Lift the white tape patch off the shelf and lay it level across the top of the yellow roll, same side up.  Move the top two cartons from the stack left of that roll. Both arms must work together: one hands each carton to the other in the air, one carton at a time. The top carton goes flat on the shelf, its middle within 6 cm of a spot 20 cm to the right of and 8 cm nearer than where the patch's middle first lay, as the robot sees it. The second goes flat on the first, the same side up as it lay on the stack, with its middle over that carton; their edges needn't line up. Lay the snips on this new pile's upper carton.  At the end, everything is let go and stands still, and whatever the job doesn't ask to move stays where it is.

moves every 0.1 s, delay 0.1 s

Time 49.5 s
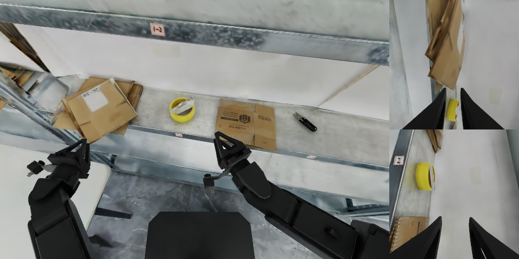C560 R518613309449501586499400500036e610598232 L417628311501521598501402521019e458610200

L494529504506500499500
L493518509
L493510514
L493499521
L494497521e480503513
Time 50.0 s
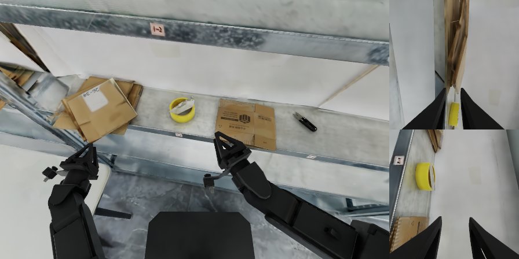C560 R518613309449501586499400500036e610598232 L417636313501516599499401516019e456610201

L493501515e480501508
L494502511
L493502506
L495500506
L494499505501500501481
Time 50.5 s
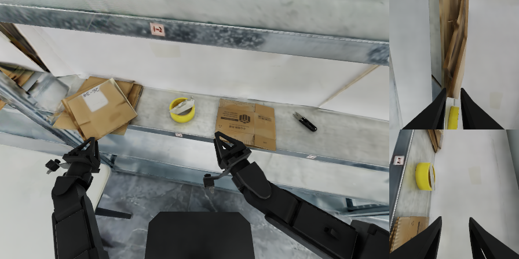C560 R518613309449501586499400500036e610598232 L417636318501516599499401516019e453611204

L494499504501500501481
L494500504500500501492
L495503501499500501493
L497504499499500500494
L498504499499500500494
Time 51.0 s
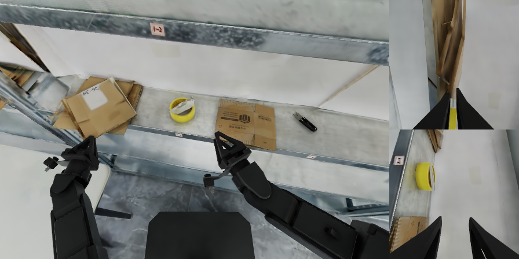C560 R518613309449501586499400500036e610598232 L416634319501514599501401514008e452611205

L498504498
L498504499
L499499499501499499494
L500494499503499499494
L500487499505500500494
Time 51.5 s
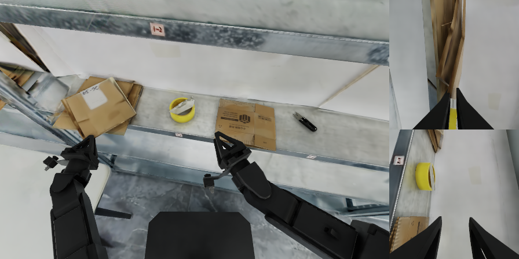C560 R518613309449501586499400500036e610598232 L415634320501514599500401514008e451611205

L501479498508500500494e497498493
L500470495509499501494e498497489
L502466491508501503495
L501463494508501502495
L501465497508500502495
